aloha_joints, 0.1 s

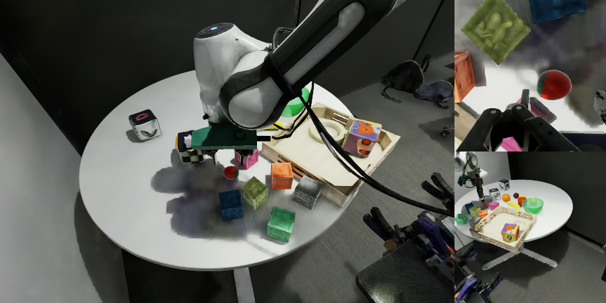R joints 15 46 22 -95 -22 137 78, 563 376 75, 0 0 -100, 52 86 0, 72. Camera 163 535 554, 65 -26 -71, -44 -90 -8
[0.259, 0.796, 0.380, -1.662, -0.383, 2.383, 1.370, 0.81]

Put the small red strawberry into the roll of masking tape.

[0.261, 0.833, 0.369, -1.648, -0.393, 2.406, 1.367, 0.82]
